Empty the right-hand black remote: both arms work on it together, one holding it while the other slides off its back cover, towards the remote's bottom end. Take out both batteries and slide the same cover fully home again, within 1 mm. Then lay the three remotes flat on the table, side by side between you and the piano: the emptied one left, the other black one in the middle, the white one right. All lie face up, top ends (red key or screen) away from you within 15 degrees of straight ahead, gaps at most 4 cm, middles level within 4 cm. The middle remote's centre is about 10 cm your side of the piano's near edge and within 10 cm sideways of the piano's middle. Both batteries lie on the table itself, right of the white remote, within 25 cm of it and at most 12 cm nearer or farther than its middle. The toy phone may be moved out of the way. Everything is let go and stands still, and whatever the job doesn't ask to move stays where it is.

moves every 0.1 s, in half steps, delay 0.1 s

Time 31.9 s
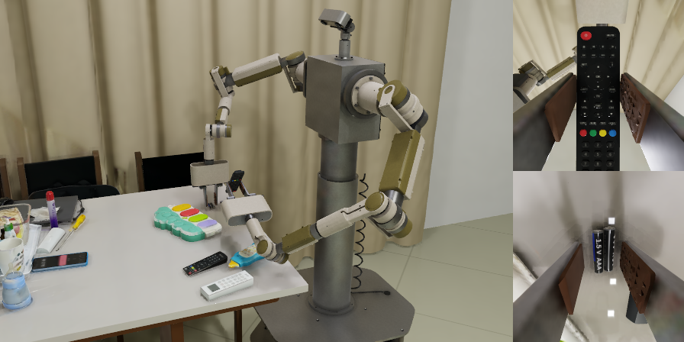C520 R452714737500600500594500535033 L479666671467469589406500465039

R561476450499498502519
R578492440500498500505
R582504437
R563508451
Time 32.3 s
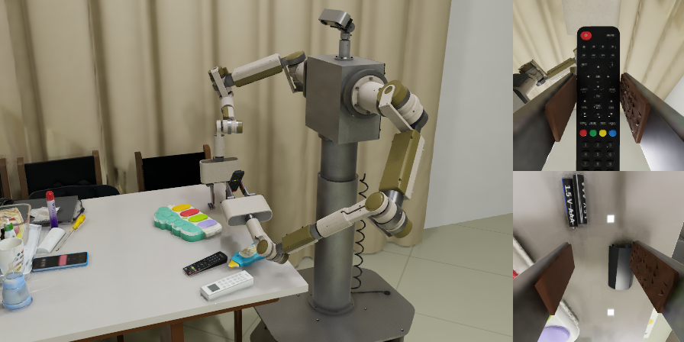C520 R467710726499600500594501535052 L479666671467469589406500465039

R546504464
R522502482
R506500496
hold
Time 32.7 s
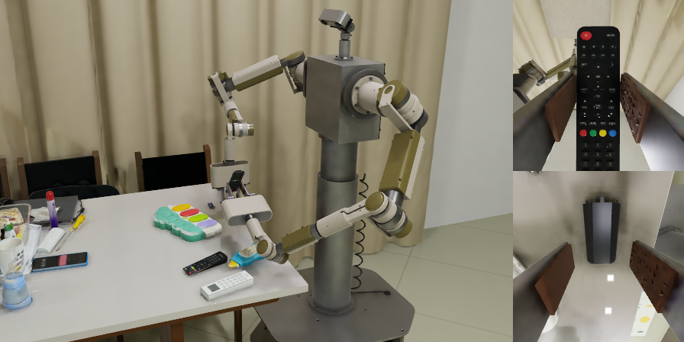C520 R473711721500600499593500536052 L479666671467469589406500465039

hold
R499516502
R499530502502502501500
R500532504
R502530505
